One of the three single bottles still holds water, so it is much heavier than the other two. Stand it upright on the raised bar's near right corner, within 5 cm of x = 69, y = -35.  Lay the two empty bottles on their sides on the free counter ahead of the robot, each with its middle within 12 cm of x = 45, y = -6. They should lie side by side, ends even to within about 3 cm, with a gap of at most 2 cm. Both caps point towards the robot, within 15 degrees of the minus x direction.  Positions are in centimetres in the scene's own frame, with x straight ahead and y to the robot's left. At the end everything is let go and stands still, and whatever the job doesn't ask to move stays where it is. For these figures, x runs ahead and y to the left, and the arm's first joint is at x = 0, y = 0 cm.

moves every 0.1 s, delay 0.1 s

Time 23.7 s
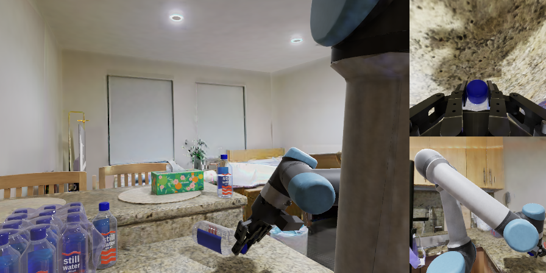C499 R523579413449584520431474432027

R500522498
R500511498
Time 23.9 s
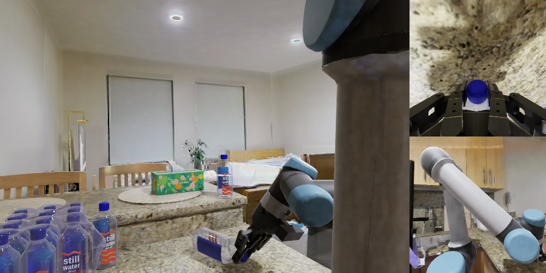C499 R523583413449584520431474432027

R500507498
R500503498499500500533
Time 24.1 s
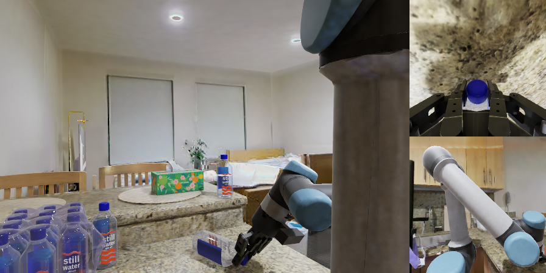C499 R523584413449584520431474432027

R500503498499500500533
R500502498499500500533
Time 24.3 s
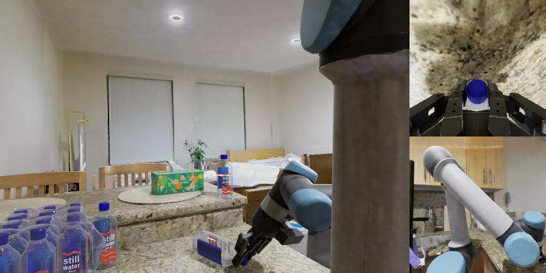C499 R523584412449584520431474432036

R500502499499500500523
R500502499499500500511
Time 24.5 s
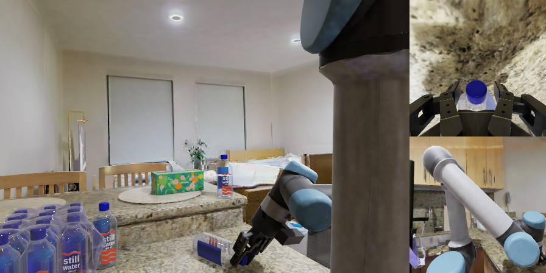C499 R523584412449584520431474432059

hold
hold
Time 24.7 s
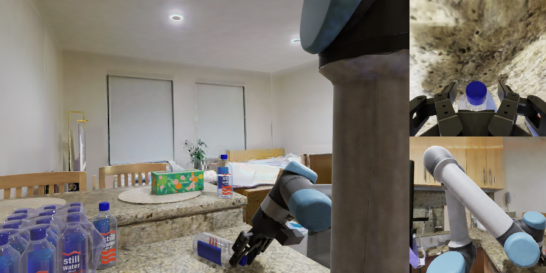C499 R523584412449584519431474432060

hold
R500486500
R500472500
R497456502496503499500
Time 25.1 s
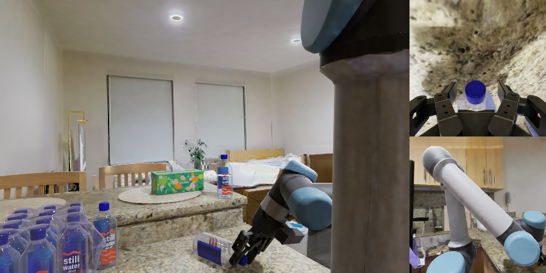C499 R523580412449584519431473433060

R494451503491506499500
R484449505483511498500
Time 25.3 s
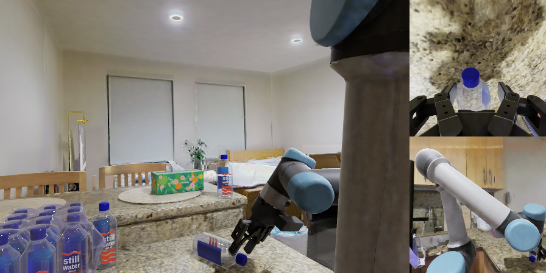C499 R522572412450585516429470436060

R476452507477514497500
R464459510473516496500
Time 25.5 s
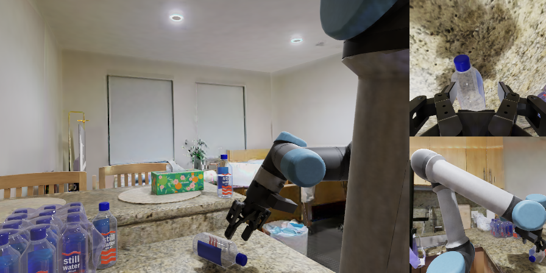C499 R518563413453588508423464447060

R458463512473517496500
R452469513473517496500
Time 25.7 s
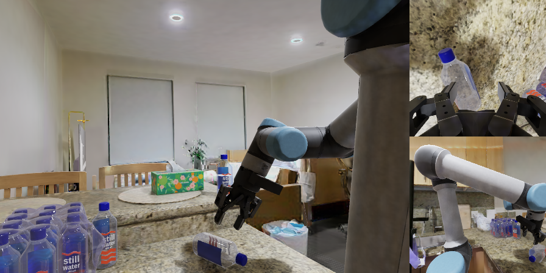C499 R511556415455589497417458463060

R451471514472517496500
R449475515472517497500
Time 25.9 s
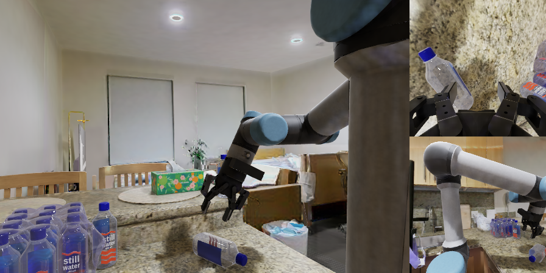C499 R502551418457589486413455480060

R448477514472518497500
R446480514472518497500
